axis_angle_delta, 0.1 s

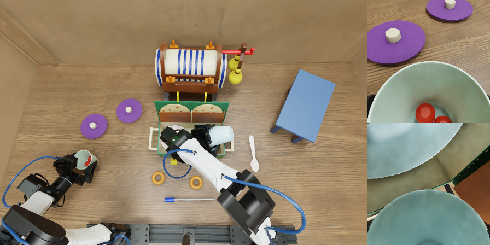R 355 -100 124, 48 -68 -55, 86 25 44, 75. L 274 424 64, 82 -30 -48, -35 -94 0, 91. Camera 148 -5 869, 33 3 -94, 0 -100 -3

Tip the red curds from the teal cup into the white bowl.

right position: 0.5 0.0 0.9; rotation: -0.41 -0.90 0.16 3.6; gripper: 6.4
left position: 0.0 0.0 0.0; gripper: 9.2
